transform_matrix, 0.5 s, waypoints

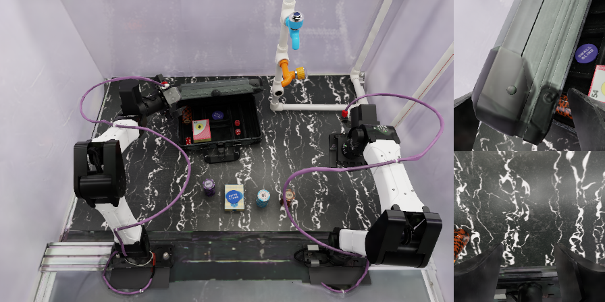R 242 -324 140, 33 -3 -94, -9 -100 0, 57. L 506 205 186, 63 -75 -20, -70 -43 -57, 91. Camera -177 18 954, 51 2 -86, 0 -100 -2
right matrix: 0.940 -0.086 0.331 0.242 -0.081 -0.996 -0.028 -0.324 0.332 -0.001 -0.943 0.140; gripper: 0.057
left matrix: -0.337 -0.696 0.634 0.506 -0.505 -0.435 -0.746 0.205 0.795 -0.572 -0.205 0.186; gripper: 0.091

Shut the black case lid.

right gripper: 0.058
left matrix: -0.567 -0.595 0.569 0.454 -0.576 -0.207 -0.791 0.199 0.589 -0.776 -0.225 0.135
